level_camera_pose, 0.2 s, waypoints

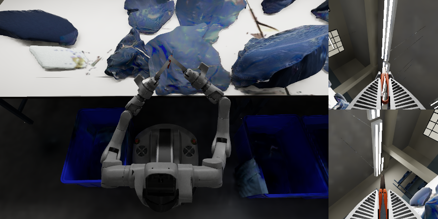R 21 741 773, -77 -43 47, 4 70 72, 18. L -3 762 755, 64 -57 52, -4 -70 -72, 15. Camera 990, -2 86 51, 100 3 0
R505685443423457547504570572018 L499690439564443552496430428015

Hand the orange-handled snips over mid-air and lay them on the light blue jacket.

R505685443423456546504570572009 L499690439564443552497430428040
